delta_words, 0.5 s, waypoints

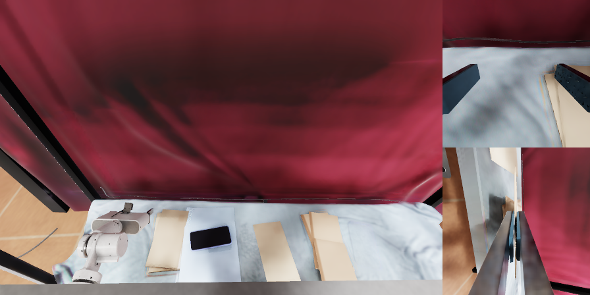R 374 804 118, -18 23 96, 4 -97 24, 1. L -349 793 435, 3 71 71, 100 0 -4, 94. Base. Camera 865, -1 70 71, 100 1 0

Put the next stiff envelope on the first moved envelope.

R right 1 up 31 away 4 tipaway 0 close 1 L right 0 B500500500
